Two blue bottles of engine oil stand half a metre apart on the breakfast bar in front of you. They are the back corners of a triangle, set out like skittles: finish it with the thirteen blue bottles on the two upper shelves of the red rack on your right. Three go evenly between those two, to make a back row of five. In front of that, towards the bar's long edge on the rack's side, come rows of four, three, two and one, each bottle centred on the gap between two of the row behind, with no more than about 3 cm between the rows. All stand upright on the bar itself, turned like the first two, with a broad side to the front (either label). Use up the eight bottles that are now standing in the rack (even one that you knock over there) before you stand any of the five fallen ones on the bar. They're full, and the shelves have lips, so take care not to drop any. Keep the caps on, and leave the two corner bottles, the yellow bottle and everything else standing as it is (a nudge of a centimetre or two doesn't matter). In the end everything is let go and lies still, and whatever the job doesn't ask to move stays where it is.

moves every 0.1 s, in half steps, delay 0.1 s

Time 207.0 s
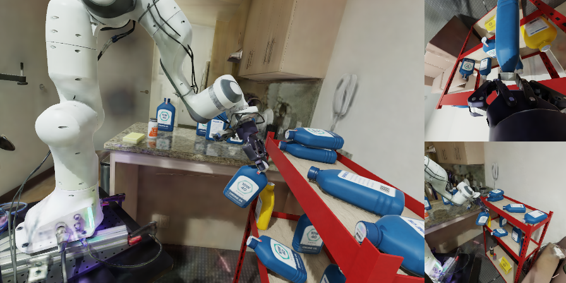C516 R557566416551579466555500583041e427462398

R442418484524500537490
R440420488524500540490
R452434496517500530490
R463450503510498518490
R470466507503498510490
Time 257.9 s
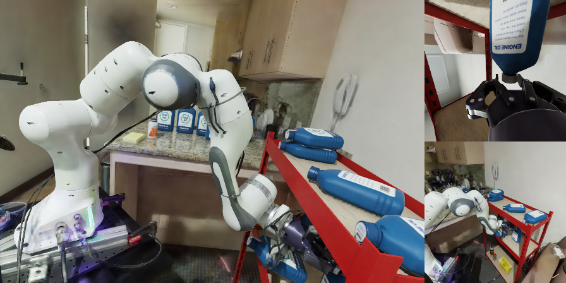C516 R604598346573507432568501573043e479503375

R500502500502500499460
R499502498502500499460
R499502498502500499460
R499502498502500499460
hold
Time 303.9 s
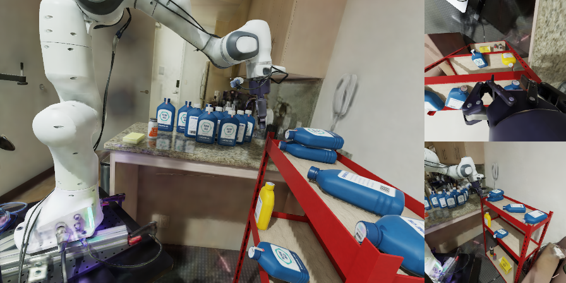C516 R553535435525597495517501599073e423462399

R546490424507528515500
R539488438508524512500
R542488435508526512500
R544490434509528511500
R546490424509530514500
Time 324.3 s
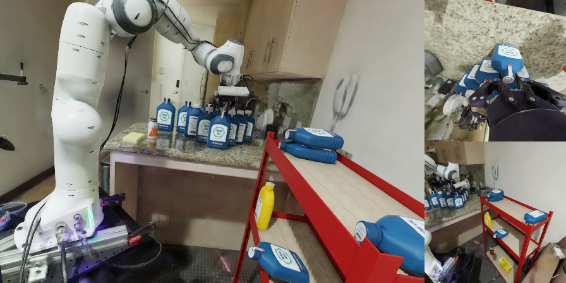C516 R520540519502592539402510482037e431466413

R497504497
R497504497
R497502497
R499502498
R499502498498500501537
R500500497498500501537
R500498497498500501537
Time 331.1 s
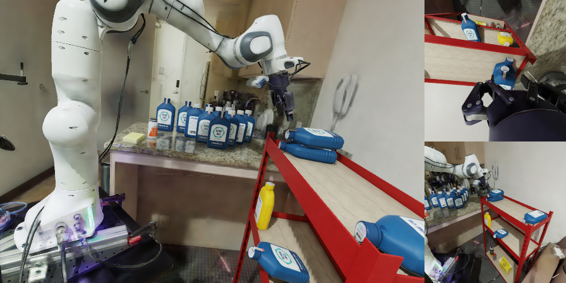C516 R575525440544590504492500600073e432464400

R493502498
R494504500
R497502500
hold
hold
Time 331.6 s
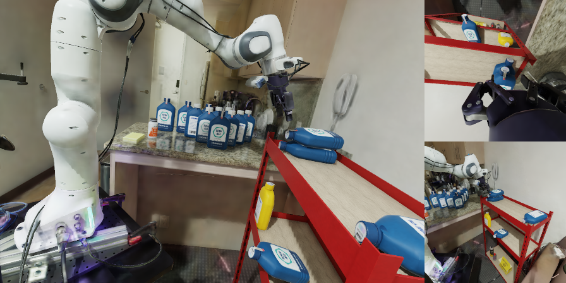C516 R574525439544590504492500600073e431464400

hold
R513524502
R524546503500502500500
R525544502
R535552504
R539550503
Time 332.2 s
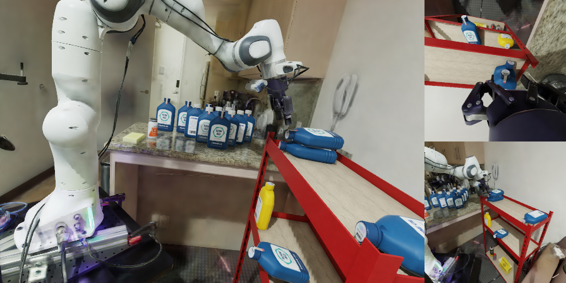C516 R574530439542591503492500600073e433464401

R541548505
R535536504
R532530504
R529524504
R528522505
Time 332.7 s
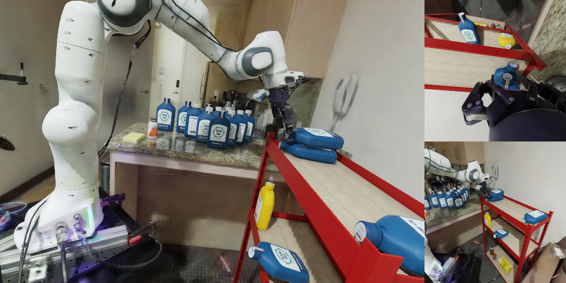C516 R577537439542591503492500600073e436465402

R528522505
R527520504
R527520504
R527520504
R527520504
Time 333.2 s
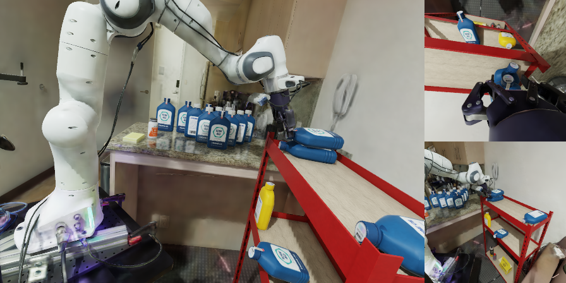C516 R579540440542591503492500600073e438466402

R524514503
R524510503
R521506503
R521504503
R519504504500502497460
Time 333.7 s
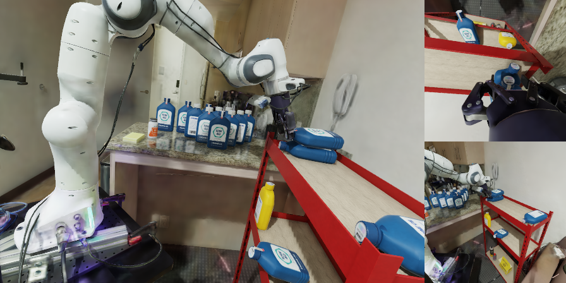C516 R580541440542591503492500600073e439467403

R519504504500502497460
R518504503500502497460
R517502501500502497460
R513498500500502500460
R508496501500502500460
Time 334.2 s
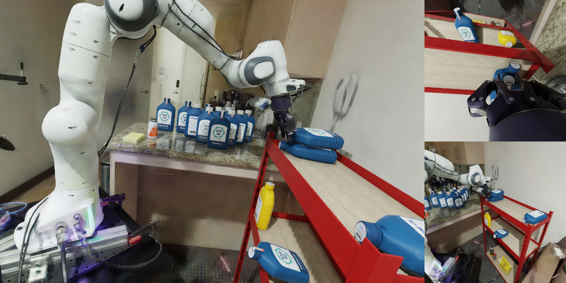C516 R581542440543590503493500600040e440467403

R504496499500500500463
R502496499500500500463
R500496500500500500463
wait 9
R494480500499500498490
R492462499499500496490
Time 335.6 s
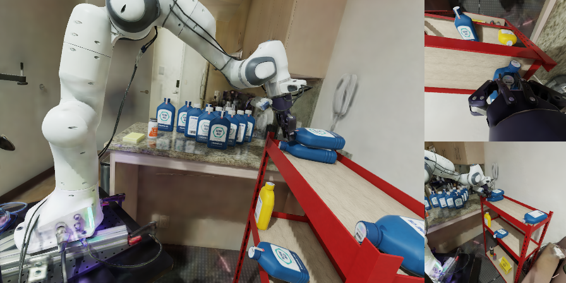C516 R582542440544590503494500600037e441467403

R489436499499500493490
R484414500501500489490
R484398500501500489490
R483392501502500487490
R488392502501500486490
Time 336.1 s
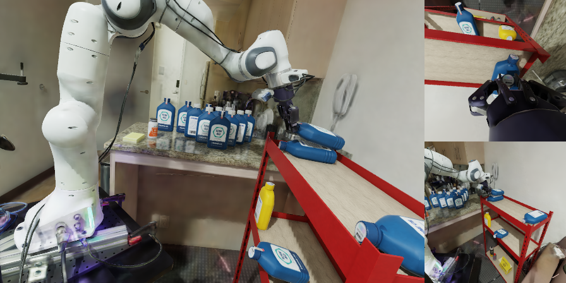C516 R583532440548588503494500600037e438466402

R497396503501500486490
R507402505501500486490
R517406504501500486490
R529410507501500486490
R539412506501500486490
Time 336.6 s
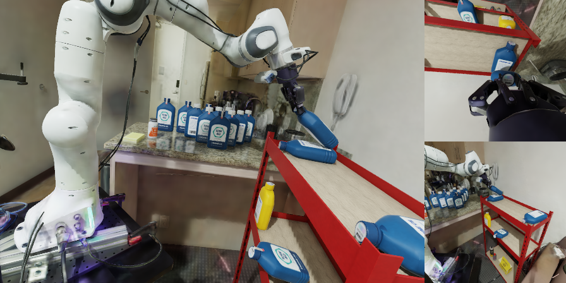C516 R585513440555583504494500600037e436465401

R553418507500500484490
R569426510501498483490
R574428510501498483490
R577428511500498484490
R556416510500498487490
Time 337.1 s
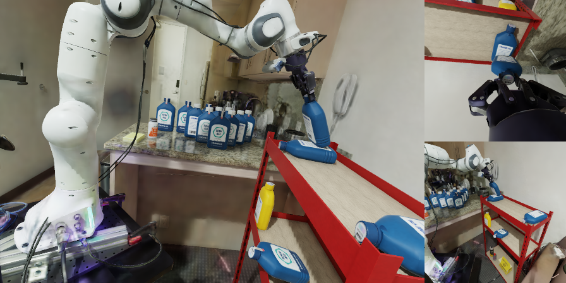C516 R593501440561579504495499600037e439466402

R535404507499496490490
R514392504498496491490
R501382502499496493490
R501406504499496493490
R504434507500494494490
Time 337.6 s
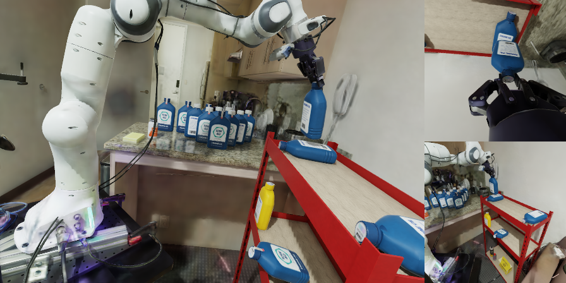C516 R596488440563577502496500600036e443469404

R509462511500494494490
R510480512500494494490
R510484512500494494490
R510482512500494494490
R509478511502494493490
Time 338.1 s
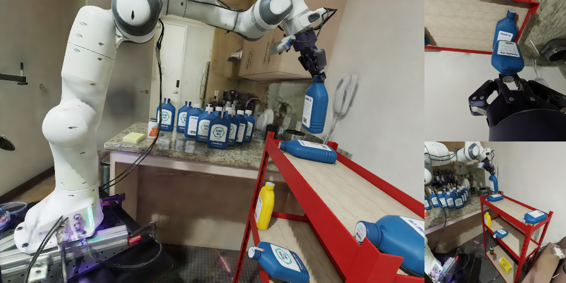C516 R596484440564577502496501600036e444469404

R508480506503496495490
R505488503
R504496499
R504502499
R502504499
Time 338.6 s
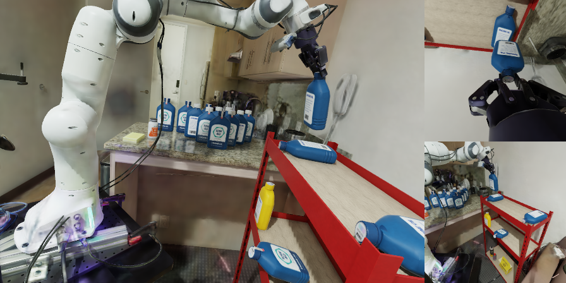C516 R597481441565576504494500600036e444469404

hold
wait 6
R470504515498496504490
R445506531498492510490
R442506531498492510490
R422510537496490514490
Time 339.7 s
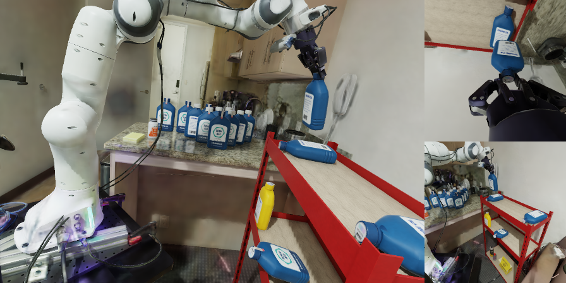C516 R596482444565576506491500600036e444469404

R408512536496488517490
R396516541494486518490
R410516529496490517490
R407518529494488515490
R404522529494488515490
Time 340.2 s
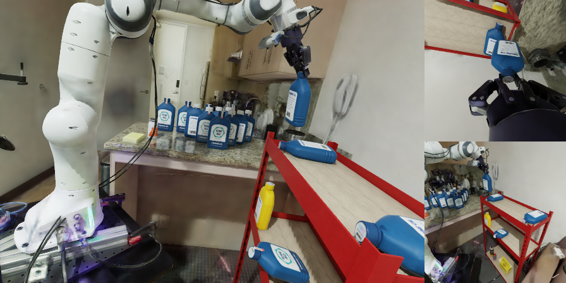C516 R584482452559580510484500599036e438466404

R398524534493486516490
R410522527494488515490
R405522528493486514490
R403524527493486514490
R395526531493484514490
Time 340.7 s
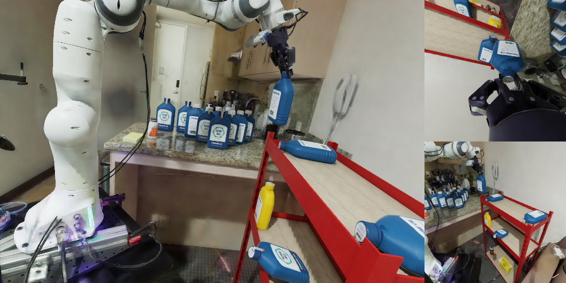C516 R572485460553584513475501597036e432464403

R407524523495486512490
R406524525495486512490
R403526525495484512490
R395530528492482512490
R409526519493484511490
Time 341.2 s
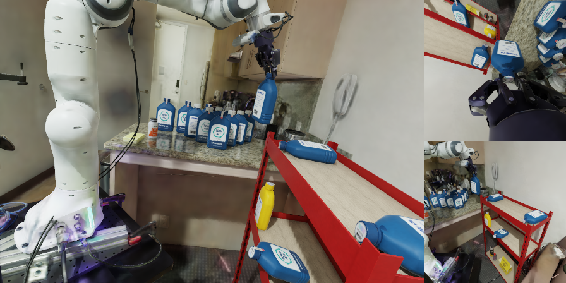C516 R558487468548586516465501594036e425462402

R407526521493484511490
R405528520493482511490
R397532524492480509490
R411528518494484508490
R408528518494482508490
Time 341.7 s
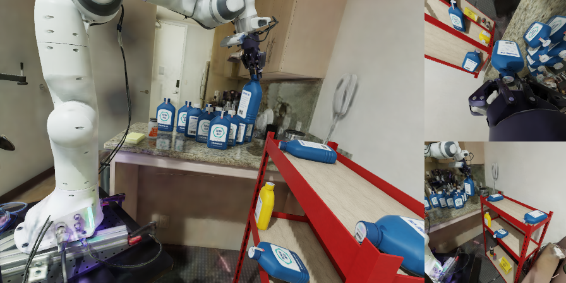C516 R544492477542589520453503588036e418461400

R405530518494480508490
R400532521494478508490
R415528514495482507490
R411530515495480507490
R409532517495478504490
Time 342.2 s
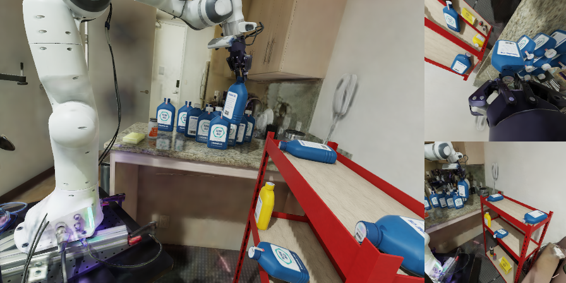C516 R532495483537590523443503582036e412461398

R403534522495476504490
R419530516497482503490
R418530517497480503490
R417532520498478501490
R410534524498474501490
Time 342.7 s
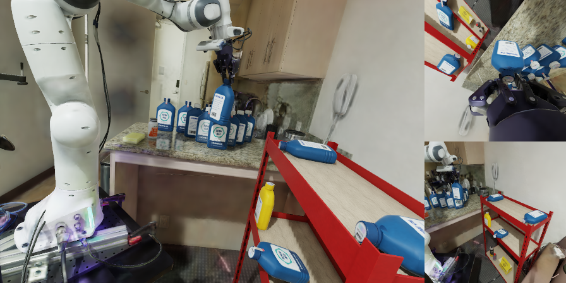C516 R518500489532591526432504573036e406460395

R423530518498478501490
R422530519498478501490e472502466
R420530520497476500490
R413532527500474500490
R429528518500478500490
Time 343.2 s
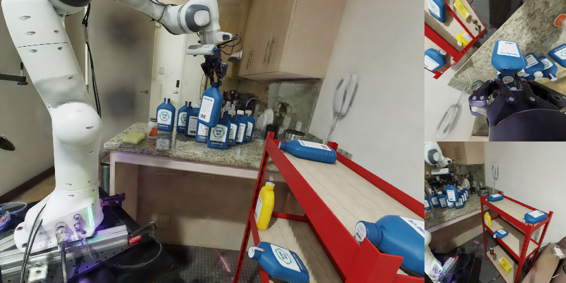C516 R505505497528591529421505561036e403461392

R427528519500478500490
R426528521500476500490
R418530530500472500490
R430526523500478500490
R428526527500478500490
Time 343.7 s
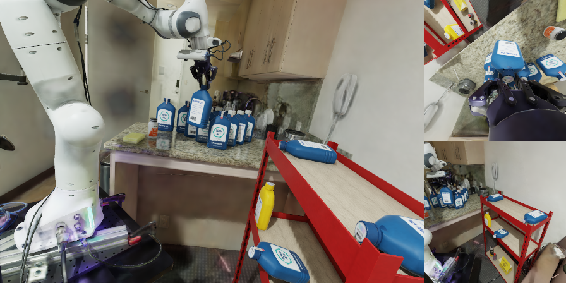C516 R493510504524591533412505548036e400461390

R426528531500476500490
R422530537500472500490
R432524528500478500490
R433524533500476500490
R434524537500474500490
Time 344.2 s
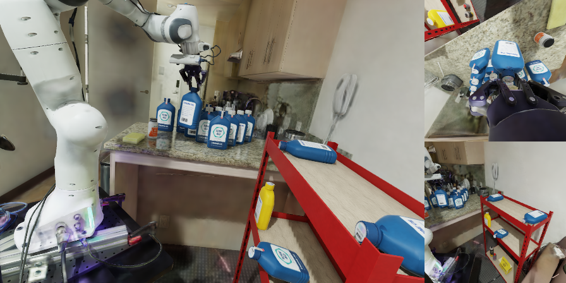C516 R480515513519591537406506534036e400461390

R429528547503470500490
R441524539501476502490
R442528546501476502490
R443528551501474502490
R438530560503472500490
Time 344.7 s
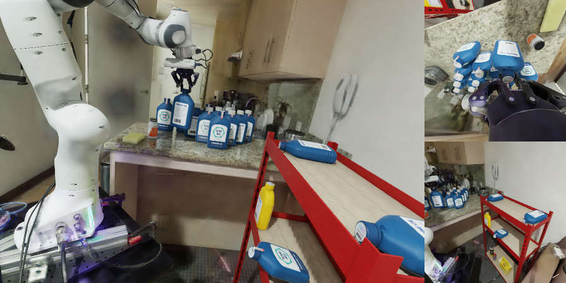C516 R469519521514590541402507518036e401461390

R448524550503476500490
R447524555503476500490
R448522560503474500490
R443522569503470500490
R456514556503478503490
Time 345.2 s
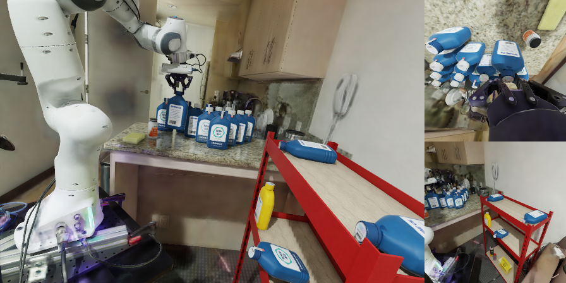C516 R460524531508589544400508502036e404461394

R463516565503478503490
R471518574503478503490
R477516572503480503490
R488524576503486503490
R498526572500492503490
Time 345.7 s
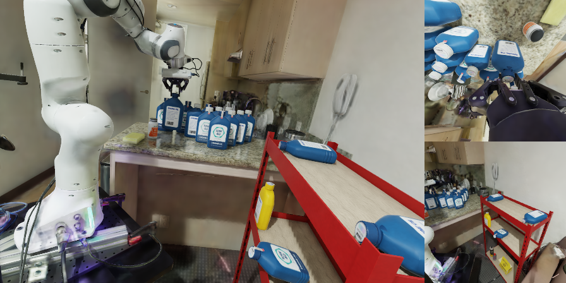C516 R454528542502588547401509489036e408461401

R505526564500494503490
R506528550
R504528536
R501528523
R497524515
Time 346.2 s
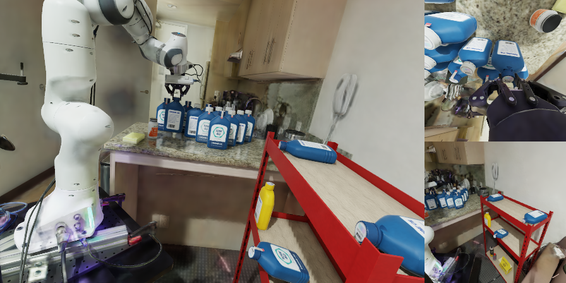C516 R455535552500588548401508486036e414462410

R495514510
R494512505
R493512504
R493514501
R493518501
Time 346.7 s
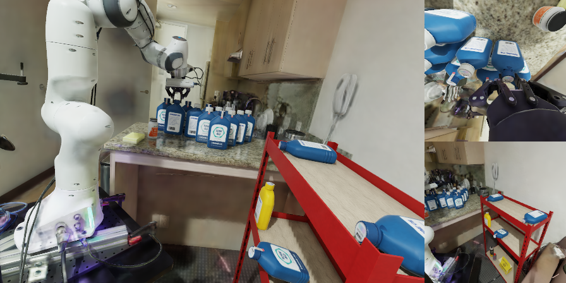C516 R456538553500588548401507486036e415463412

R492516499
R492512496
R490508495
R491508492
R491508492
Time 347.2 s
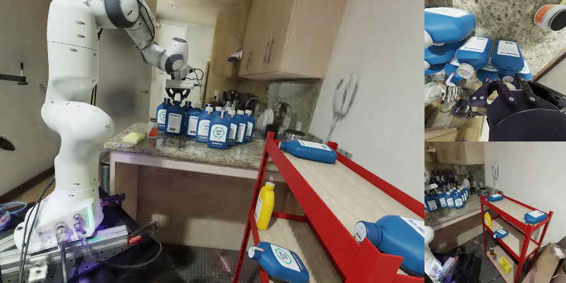C516 R456539554500588548401508486036e415463412

R491508492
R492508494
R494508492
R496508493
R498508491
R498508491
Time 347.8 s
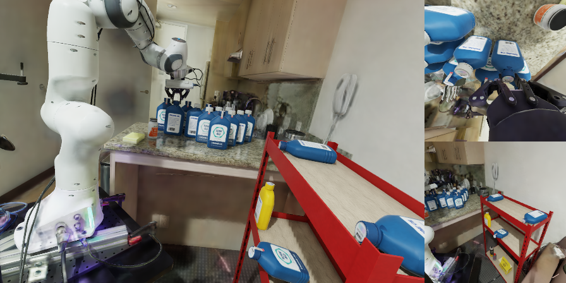C516 R455539554500588548401508485036e415463412

R498508491
R498506491497502500537
R498504491497502500537
R499502493498502501537
R499500493498502501530
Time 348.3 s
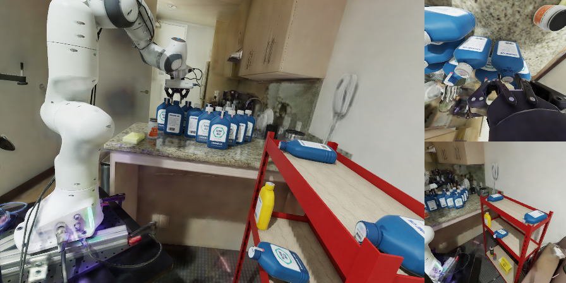C516 R455539554500588548402508485047e415463412

R503478482498502501522
R503454469497502503513
R517432446497508503505
R530414427495514504500
R551438421495524504500
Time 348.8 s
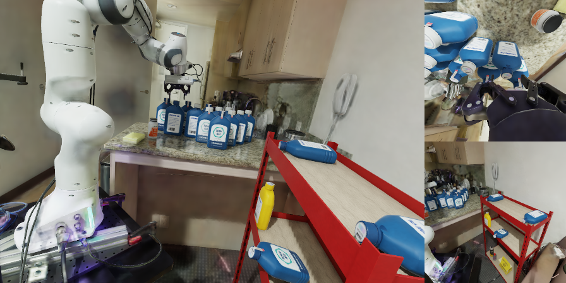C516 R456530549502588548401509487073e412462407

R566470420495530504500
R576502425493534504500
R562520443493526504500
R561524446493528504500
R564520443493530504500
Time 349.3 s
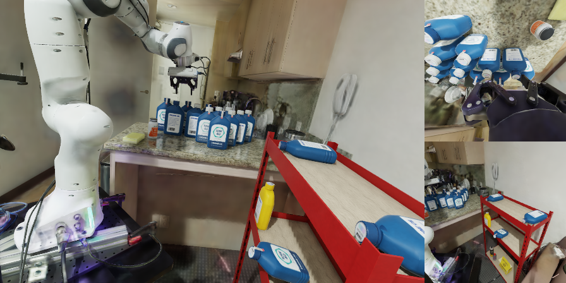C516 R467525537508588547400508503073e409461400

R573518438493534504500
R563512447494526502500
R564512446494528502500
R564514443493530504500
R572516436491534505500
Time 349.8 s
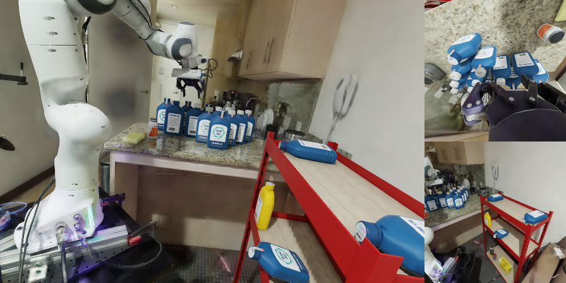C516 R479526528515589543402507521073e408461398

R560514447493528504500
R561514446493528504500
R564514443491530505500
R572514436491532508500
R558512448492526506500
